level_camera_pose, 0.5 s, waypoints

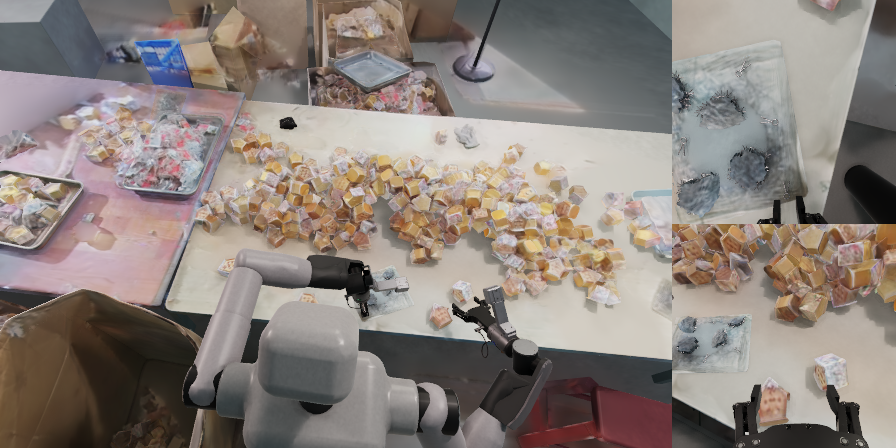R 439 1098 438, -25 58 77, 95 1 30, 70. L 125 1235 466, 13 99 1, 18 -1 -98, 16. Camera 1276, 2 83 56, 100 -2 0
R610775359475558577595501530070 L531809366513599501518499402016

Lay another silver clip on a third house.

L532810367513599502518499402017
